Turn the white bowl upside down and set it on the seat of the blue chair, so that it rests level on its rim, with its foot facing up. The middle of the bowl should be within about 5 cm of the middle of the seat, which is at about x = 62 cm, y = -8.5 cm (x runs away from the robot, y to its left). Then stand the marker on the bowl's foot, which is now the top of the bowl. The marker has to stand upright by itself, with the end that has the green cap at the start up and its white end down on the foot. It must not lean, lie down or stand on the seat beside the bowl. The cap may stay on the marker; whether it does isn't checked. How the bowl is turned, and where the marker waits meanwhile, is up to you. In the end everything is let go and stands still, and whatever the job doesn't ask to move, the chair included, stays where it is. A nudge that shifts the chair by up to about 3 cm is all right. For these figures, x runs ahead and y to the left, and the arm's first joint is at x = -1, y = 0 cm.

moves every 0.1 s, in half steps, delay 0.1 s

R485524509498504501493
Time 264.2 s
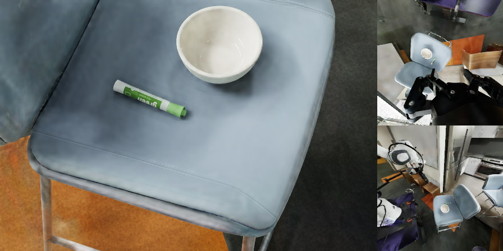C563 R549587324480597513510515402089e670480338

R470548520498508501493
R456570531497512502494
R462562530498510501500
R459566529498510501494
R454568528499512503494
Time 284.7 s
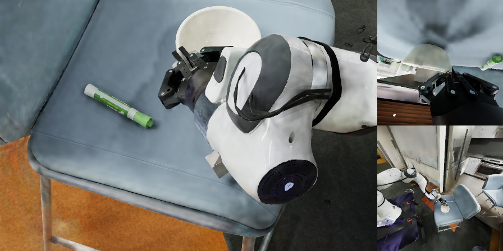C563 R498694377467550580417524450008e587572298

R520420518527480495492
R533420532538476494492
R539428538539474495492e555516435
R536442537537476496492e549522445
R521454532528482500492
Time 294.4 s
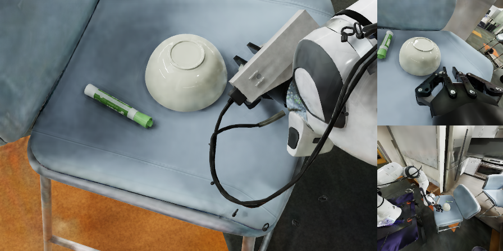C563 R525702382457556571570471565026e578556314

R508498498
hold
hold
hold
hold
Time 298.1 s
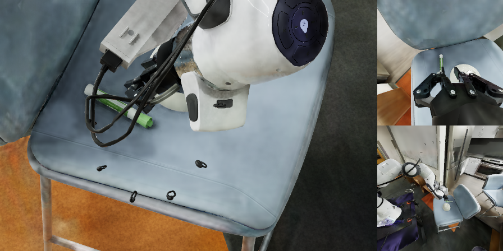C563 R483684359450580533555499584037e575545329

R479520480497494499500
R484518484499494498500
R486518485
R489516486
R490516487
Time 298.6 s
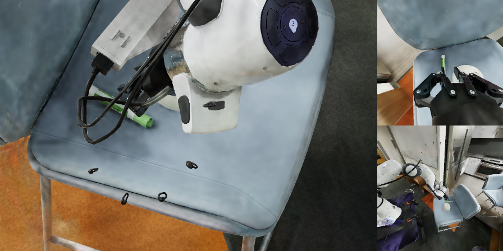C563 R481684358451581532554500584037e575547330

R492516486
R491514489
R493510492
R497504495
hold
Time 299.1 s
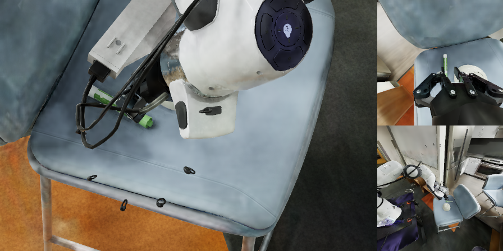C563 R480686356451581531552500585037e574549330

hold
R502496499
hold
hold
hold
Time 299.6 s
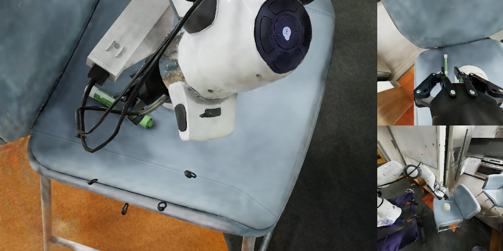C563 R480686356450581531552499586037e574550329

R504498502
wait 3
R494522506
R487544513
R478564518
R465578523501496502500
R454584525
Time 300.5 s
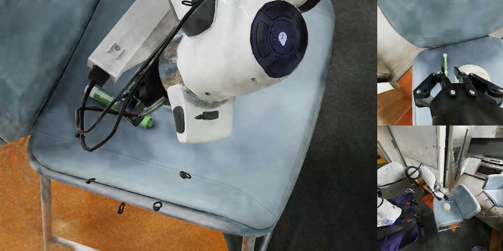C563 R480690357451581531553500585037e574553330

R447584524
R449572521
R455558518
R462540514
R466526509
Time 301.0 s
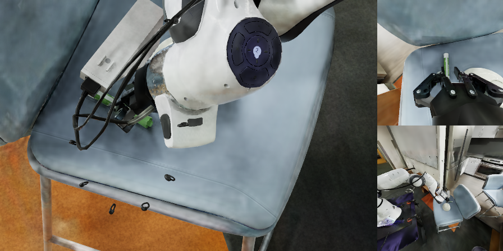C563 R475703361451582530552500585037e573566337

R474516506
R478510506
R482508506
R485508506
R488508507
